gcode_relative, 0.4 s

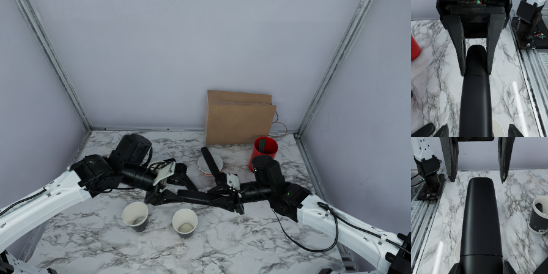R 223 -65 252, 1 94 -34, 100 -1 0, 34. L 222 28 290, -3 -83 -56, -100 3 0, 50. Camera -88 -29 853, 68 -2 -73, -1 -100 2

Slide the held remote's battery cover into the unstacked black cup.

T1 G91 G1 X-0.1 Y-0.1 Z-0.3 A0.0 B0.0 C0.0 S0.0
T2 G91 G1 X-1.4 Y-2.2 Z-4.7 A0.3 B0.3 C0.1 S49.8
